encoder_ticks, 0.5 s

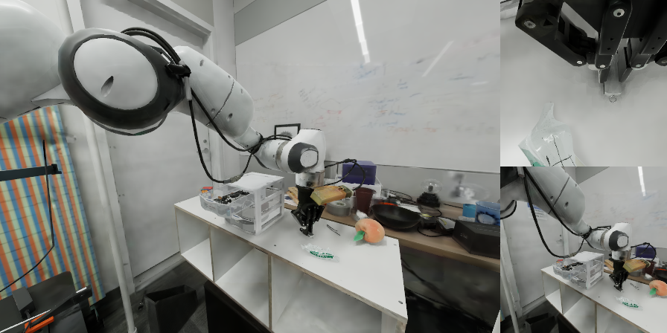R joints -16 60 -1 -61 1 121 -83, 738 -225 15, -1 0 -100, 91 -42 -1, 16. Camera 214 -407 351, 76 63 -19, 63 -77 -3
1863,2734,2034,1358,2062,3426,1107,16

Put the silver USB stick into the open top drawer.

1861,2501,2035,1083,2061,3491,1072,0
